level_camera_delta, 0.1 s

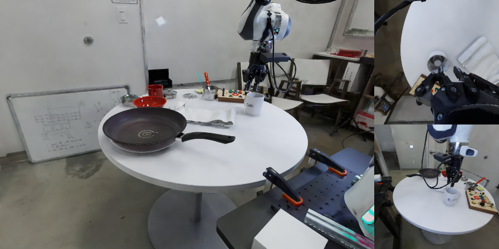R 307 272 911, -4 100 1, -91 -3 -41, 39. Camera 402, 1 45 89, 100 -2 0

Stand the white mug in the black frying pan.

R493514495499502495501
